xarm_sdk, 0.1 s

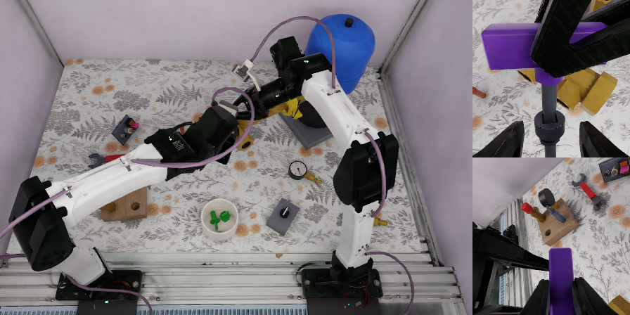R 349 -16 267, -15 87 -47, 79 -18 -59, 14. L 311 7 227, 68 -26 -68, -40 -91 -5, 39. Camera -161 4 956, 49 -4 -87, -1 -100 4
right.set_servo_cartesian([348.9, -16.0, 266.8, -128.6, -41.4, 37.6])
right.set_gripper_position(127)
left.set_servo_cartesian([310.6, 7.3, 226.8, -175.8, -46.7, -26.7])
left.set_gripper_position(358)

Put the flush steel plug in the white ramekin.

right.set_servo_cartesian([348.8, -16.0, 266.9, -128.6, -41.4, 37.6])
right.set_gripper_position(0)
left.set_servo_cartesian([314.6, 6.1, 227.7, -176.6, -47.1, -26.3])
left.set_gripper_position(367)
